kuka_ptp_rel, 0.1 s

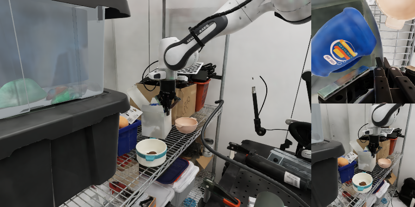R joints -37 48 32 -91 -29 129 -92, 678 -121 132, -2 1 -100, -99 -13 2, 5. Camera 185 579 453, 60 -74 -30, -78 -63 0

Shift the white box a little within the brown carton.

PTP_REL {A1 0.06, A2 0.02, A3 -0.01, A4 0.02, A5 0.00, A6 -0.02, A7 0.03}
GRIP(0.3)
